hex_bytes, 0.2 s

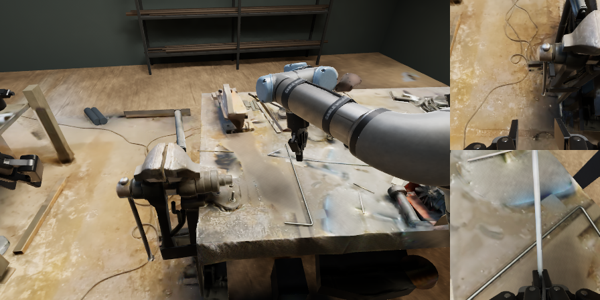R 270 577 684, 13 92 -37, -59 -22 -77, 6. L -367 324 317, -9 87 48, 99 3 14, 40. Camera 712, 0 62 78, 100 0 0

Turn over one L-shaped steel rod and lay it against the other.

64F79784A851717A5AFFD8008008008008008008A1
